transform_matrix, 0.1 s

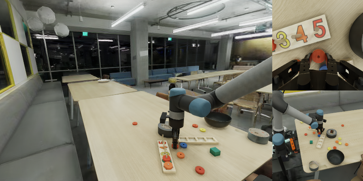R 492 -26 24, -1 1 -100, 42 -91 -1, 34. Camera 195 563 477, 68 -69 -24, -72 -70 -3
matrix: 0.906 0.423 -0.006 0.492 0.423 -0.906 0.006 -0.026 -0.003 -0.008 -1.000 0.024; gripper: 0.034

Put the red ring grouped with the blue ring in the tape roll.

matrix: 0.906 0.423 0.001 0.493 0.423 -0.906 0.005 -0.026 0.003 -0.004 -1.000 0.033; gripper: 0.000
